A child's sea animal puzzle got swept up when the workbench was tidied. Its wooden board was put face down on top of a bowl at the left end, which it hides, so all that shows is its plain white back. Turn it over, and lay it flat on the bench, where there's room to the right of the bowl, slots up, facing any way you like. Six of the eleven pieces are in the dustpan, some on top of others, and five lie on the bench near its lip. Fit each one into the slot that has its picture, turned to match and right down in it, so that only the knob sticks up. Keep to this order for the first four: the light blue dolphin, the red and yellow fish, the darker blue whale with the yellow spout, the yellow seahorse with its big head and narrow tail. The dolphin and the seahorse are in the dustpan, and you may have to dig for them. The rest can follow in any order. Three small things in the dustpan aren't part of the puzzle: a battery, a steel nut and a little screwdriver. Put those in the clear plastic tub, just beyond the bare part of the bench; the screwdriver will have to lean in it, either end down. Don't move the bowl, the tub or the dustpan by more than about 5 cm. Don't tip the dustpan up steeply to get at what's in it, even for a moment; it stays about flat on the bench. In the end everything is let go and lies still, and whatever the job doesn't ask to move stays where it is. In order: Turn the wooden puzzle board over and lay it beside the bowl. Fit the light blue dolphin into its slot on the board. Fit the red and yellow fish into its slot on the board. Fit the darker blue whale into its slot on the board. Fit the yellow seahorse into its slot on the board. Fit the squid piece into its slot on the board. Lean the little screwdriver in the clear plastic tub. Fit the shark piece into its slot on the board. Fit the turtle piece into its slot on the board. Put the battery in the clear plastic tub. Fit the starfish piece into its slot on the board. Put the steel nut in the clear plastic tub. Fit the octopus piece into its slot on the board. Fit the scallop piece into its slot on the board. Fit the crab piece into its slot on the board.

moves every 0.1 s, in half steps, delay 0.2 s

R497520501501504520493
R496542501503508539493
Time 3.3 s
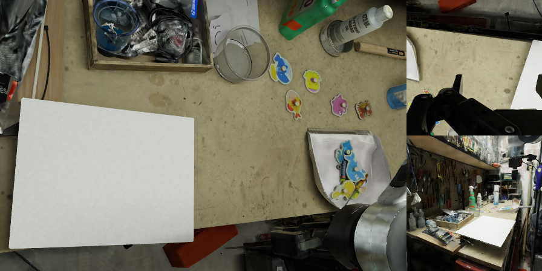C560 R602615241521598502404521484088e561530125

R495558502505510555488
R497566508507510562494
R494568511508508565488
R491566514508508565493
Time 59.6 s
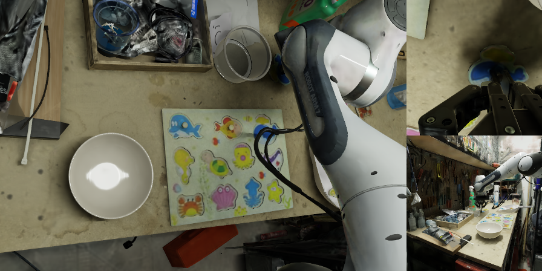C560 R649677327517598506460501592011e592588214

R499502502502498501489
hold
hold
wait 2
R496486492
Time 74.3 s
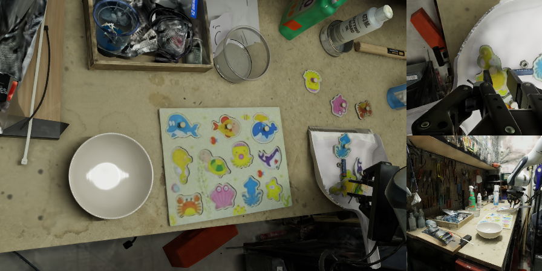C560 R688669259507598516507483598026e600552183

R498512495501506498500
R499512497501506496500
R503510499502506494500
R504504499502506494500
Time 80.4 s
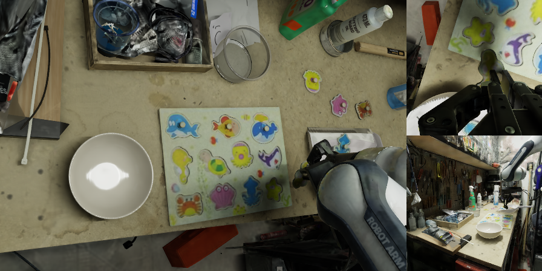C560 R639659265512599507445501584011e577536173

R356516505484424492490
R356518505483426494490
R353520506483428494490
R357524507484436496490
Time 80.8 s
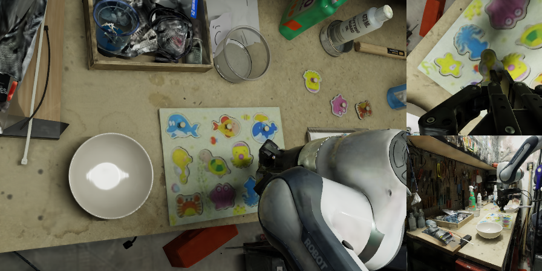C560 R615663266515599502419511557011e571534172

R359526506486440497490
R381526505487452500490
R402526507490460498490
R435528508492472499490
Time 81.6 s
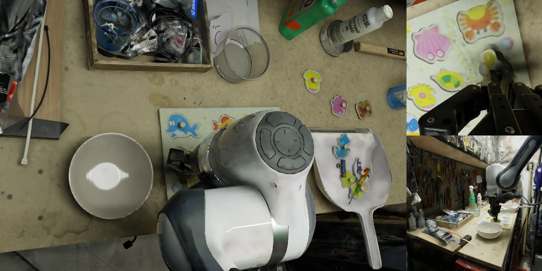C560 R584671265518598498404518520011e565534173

R497508520
R497504520
R497504520
R498504518
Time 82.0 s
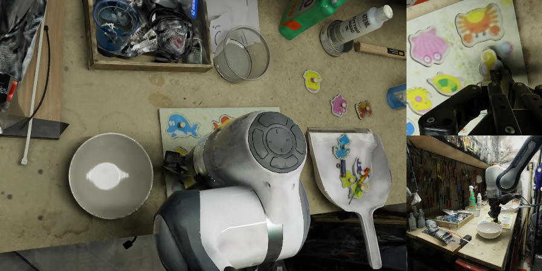C560 R584672265518598498403518519011e565534174

R498504516
R500502513
R501502509
hold
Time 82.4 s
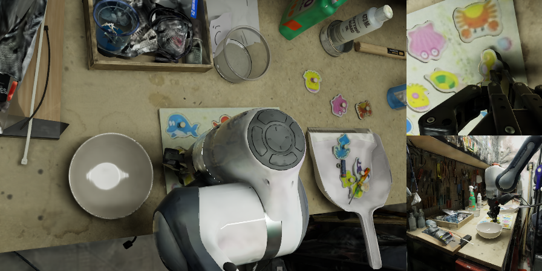C560 R584673267517599498403517517011e565535175

hold
hold
R499498496
R499498496
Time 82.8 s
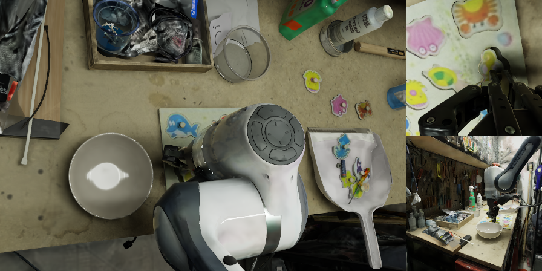C560 R584673268517599498403517517011e566535176

R499498496
R499498496
R499498496
R499498496
R499498496
R499498496
R499498496
R499498496
R499498496
R499498496
R497500497497498501490
R496504499
R496508501
R496510501
R497512501
R497512501
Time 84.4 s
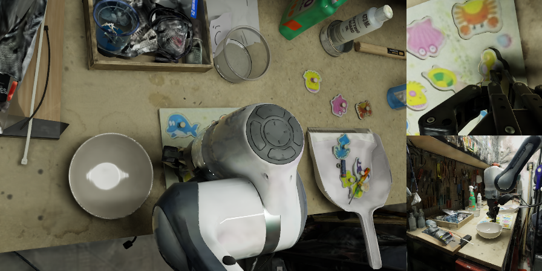C560 R583673267517599498403517516011e566535177

R499512502
R499512502
R499510502
R499510504
R499506504
R500504506
R500504506
R500504506
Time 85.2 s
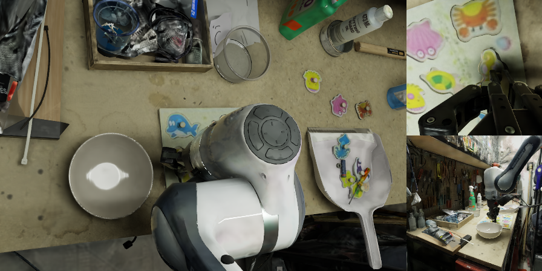C560 R583674267517599497403517516011e566536177

R500504506
R500504506
R500504506
R499504504
R499504502
R499504502
R499504502
R499500502500498500490
R499496502
R499496502
R499498502
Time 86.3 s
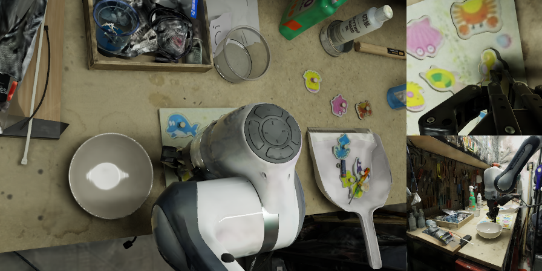C560 R583674268517599498403517515011e566536177

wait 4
R500502500
R499508502499498497490
R497508501
R497506501
R496506499
R494506498
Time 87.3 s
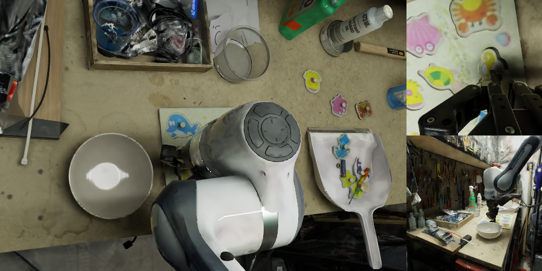C560 R583674268517599498402517515011e566536178

R491506497
R489506496
R487506495
R488506493
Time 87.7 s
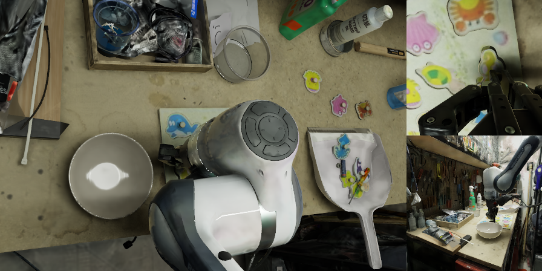C560 R582674269517599498402517514011e566536178

R488506493
R488506493
R488506491
R488506491
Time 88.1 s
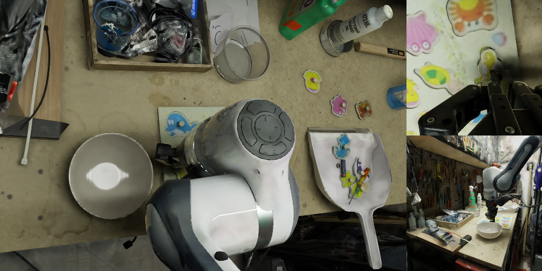C560 R581674269517599498402517513011e565536178

R488506491499504497521
R489506490499504497521
R491502490499504497521
R495496492501504498512
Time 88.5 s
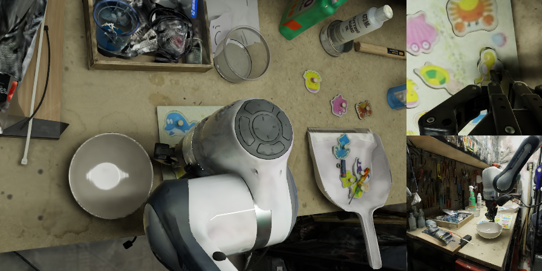C560 R580675269516599498402517512020e565536178

R498474493
R500458494501506496500
R500444494501506496500
R499432491
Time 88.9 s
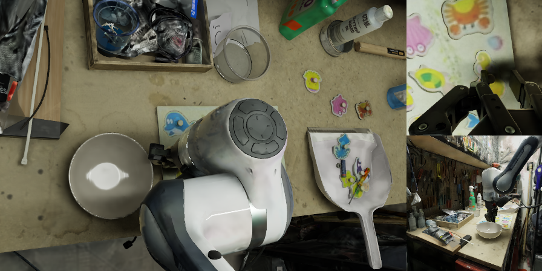C560 R579675269516599498402516512033e565536178

R498440487
R497454484
R498468482
R498476482
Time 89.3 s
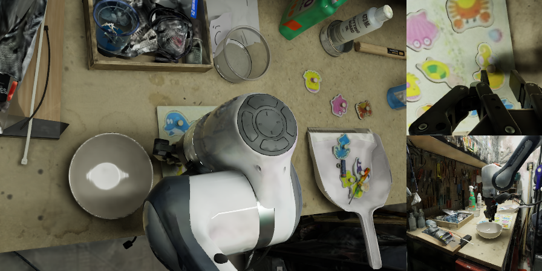C560 R579670270517599499402517514033e564535176

R498480482
R498480482
R499480485
R500486487
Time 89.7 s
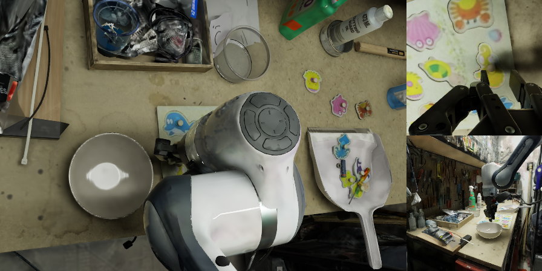C560 R579669269517598498403517514033e564534175

R502492490
R503500492
R502504494
R503504497
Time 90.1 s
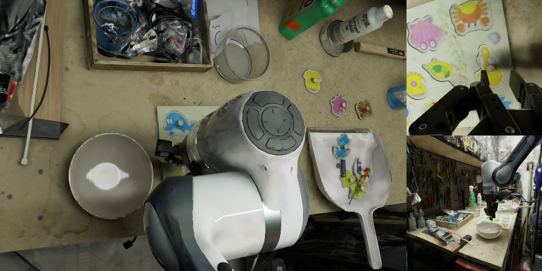C560 R579666268518598497403518514033e563534173

hold
hold
R501500504
R499500504
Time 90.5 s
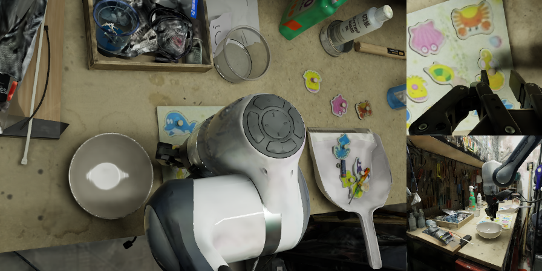C560 R579667267518598497403518515033e563533172

R499500504
R499500504
R501500504
R501500504
R501500504
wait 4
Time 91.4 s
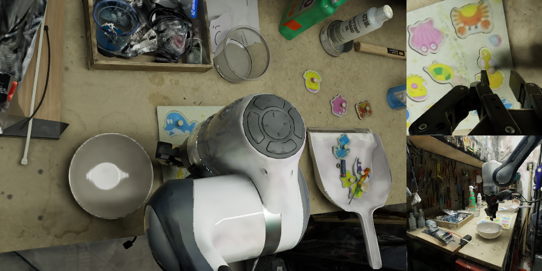C560 R579666268518598498403518515033e563533172

R512476502
R525450503
R571440505499498502500
R613436505499496504500
R648450503496494505500
R662464504495494507500
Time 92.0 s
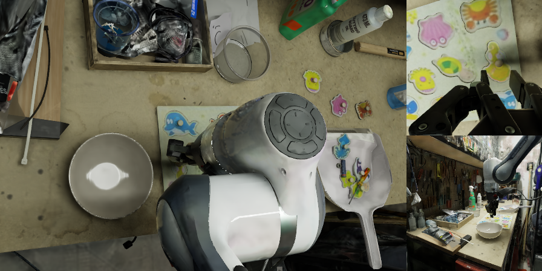C560 R586660269517599500402517514033e564532170

R664478507493492506500
R658488511493490508500
R655498519494490511500
R656504523493490512500
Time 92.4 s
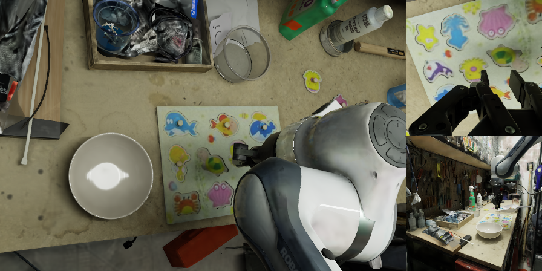C560 R612653268515599501402514510033e568533169

R661508525493488512500
R663510526493488512500
R664512528493488512500
R664512528493488512500
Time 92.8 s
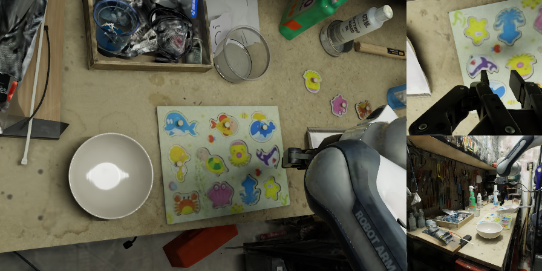C560 R636652269510600501401510505033e576536174

R665514531496488511500
R667514532496488511500
R663516532496490511500
R661516531496492511500
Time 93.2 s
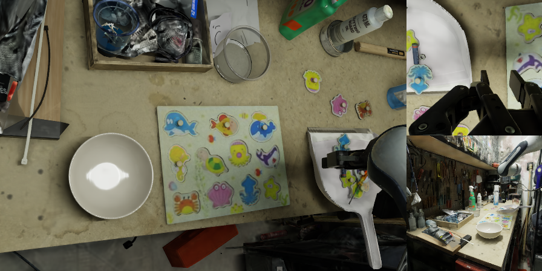C560 R661651270505600502400505499033e588544181

R640518532495494509500
R621520531495494507500
R592520529496496505500
R571518526496496505500
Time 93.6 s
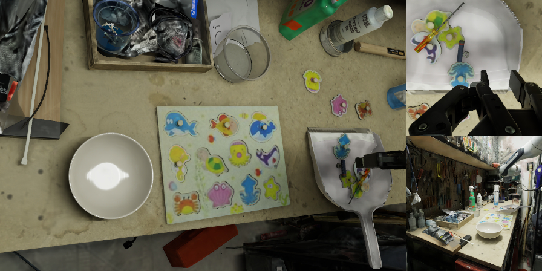C560 R683651272502600501400502496033e599554186

R546516521496498505500
R525516518
R512514513
R505514510
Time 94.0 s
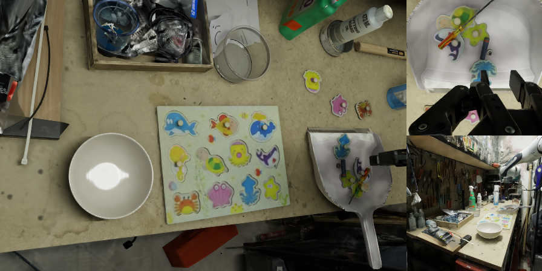C560 R691651274501600502400501494033e605562190

R502514507
R502514507
R502512507
R502508507
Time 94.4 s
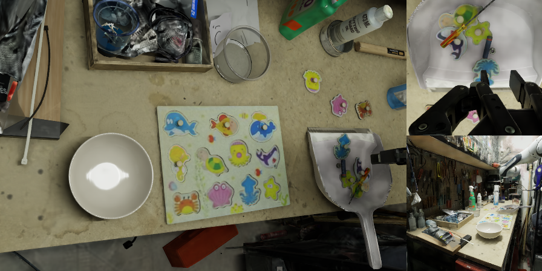C560 R691652274499600501400499494033e607565191

R501504504
hold
hold
R501496496
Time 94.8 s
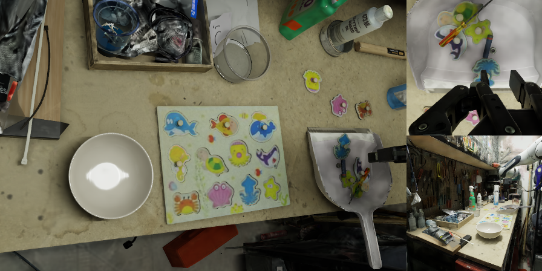C560 R691654275499600500400499494033e607567192

R501498496
R499498496
hold
hold
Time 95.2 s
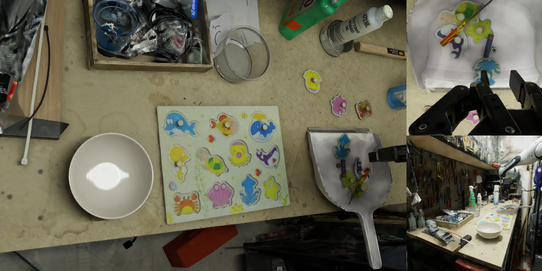C560 R692653275499600500400499494033e607567192

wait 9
R499514504504528501500
R498526510510556502500
R501534515514576503506
R502538518516586504506
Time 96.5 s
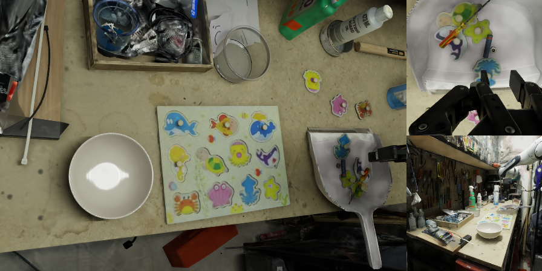C560 R691654276498600501400498505033e607567192

R502536518517592506500
R503532516516594508500
R501530515517594511500
R502528513517594513500
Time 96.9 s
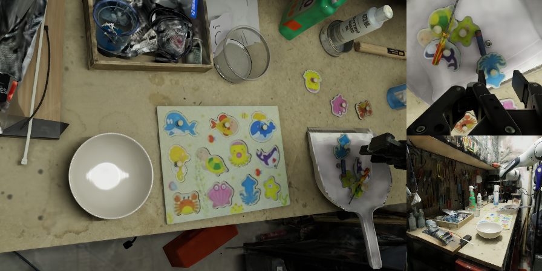C560 R692660279497599511417491554039e607567192

R499530515515592516500
R499532515515592518500
R501536515513578516500
R502542518510564512500
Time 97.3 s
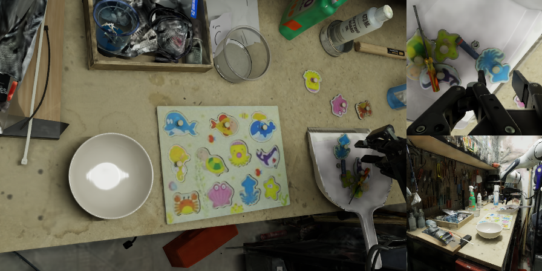C560 R692664281495598520448480583039e607566192

R501540515506540507500
R503536514503522503500
R505534515503510499500
R508532514
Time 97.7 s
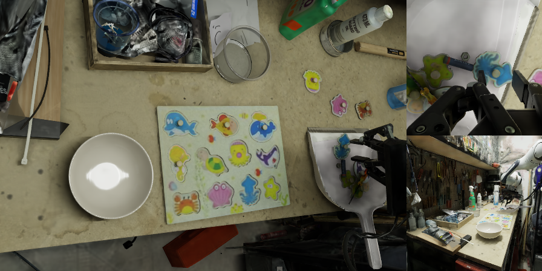C560 R691669282495597525472475593039e607567193

R510532514
R509530516
R509528516
R511526517
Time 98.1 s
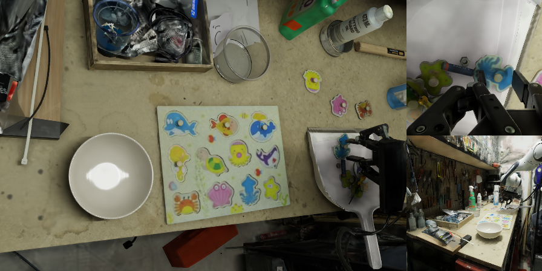C560 R691671282495597525474475593039e607568194

R511522517
R511518517
R511516517
R511514517
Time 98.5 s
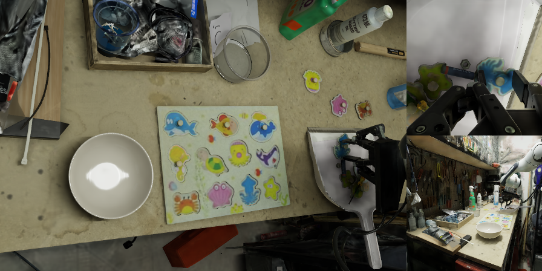C560 R690673282495597525474475593039e607569194

R512512515
R509508512
R507504509
R504500506
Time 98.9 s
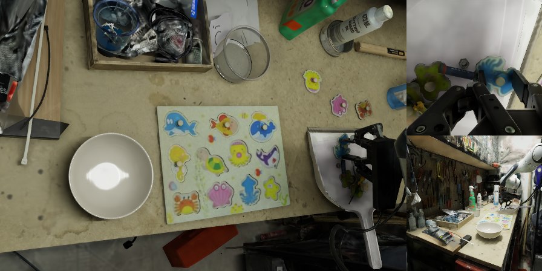C560 R691675284496597525474475593039e607570195

R501498503
hold
hold
hold
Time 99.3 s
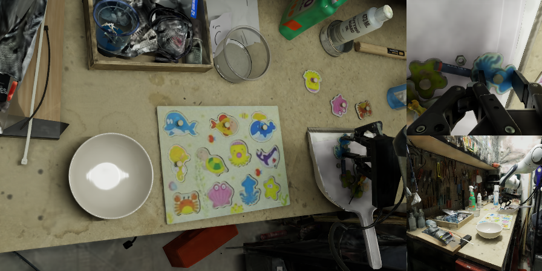C560 R692675285497597526474474593039e608571195

hold
hold
hold
hold
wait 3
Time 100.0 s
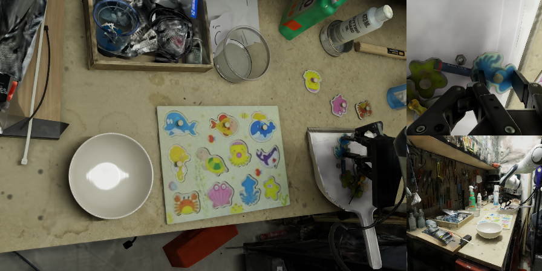C560 R692675285497596526474474593039e608571195

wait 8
R499500497499500502461
R499500497499500502461
R499498497499500502465
R500498500500500500474
R500498500500500500484
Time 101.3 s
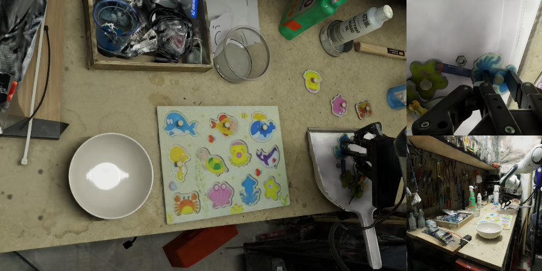C560 R692675284496597526474474593017e608571195

R499498502500500500489
R499498502500500500489
R499498502500500500489
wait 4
R499482497
R499466497
R479444488
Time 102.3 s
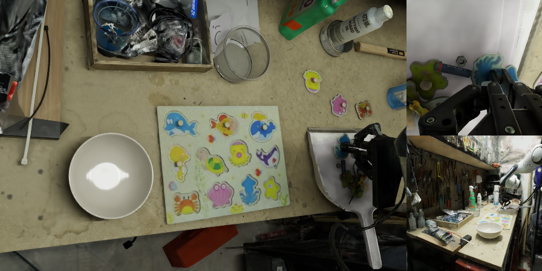C560 R692675284496597526474474593012e608570195

R461428477498498499490
R417434459494496498490
R376444442492492497490
R343464428491488497490
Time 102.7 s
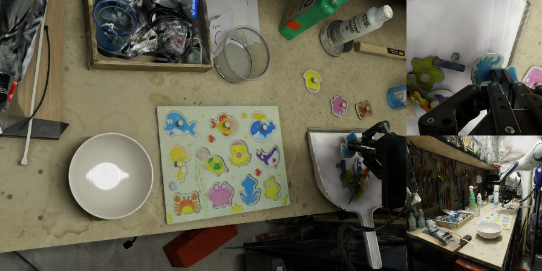C560 R687665283495596526473473592012e603562191

R329478420489488494490
R327490413490486492490
R328496411491486490490
R332502411491486490490
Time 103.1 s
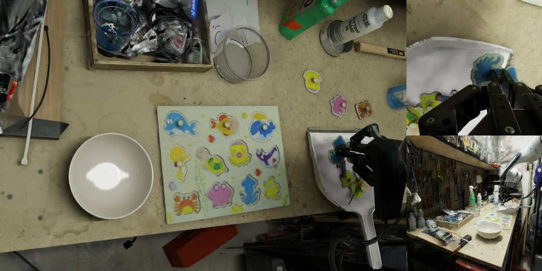C560 R666661277492597522467477592012e593550186

R336506412493488491490
R343512417493488491490
R352518422495490490490
R383532436497492490490
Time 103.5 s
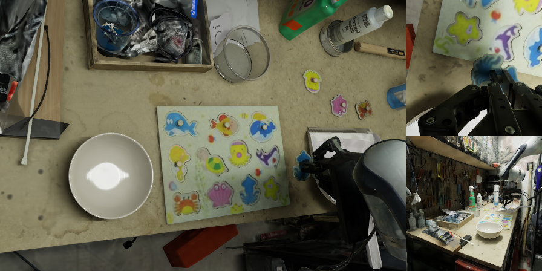C560 R641662267491598517460481590012e581539177

R410542448499494491490
R453546466501496492490
R482548480501498492490
R501532492503500492490
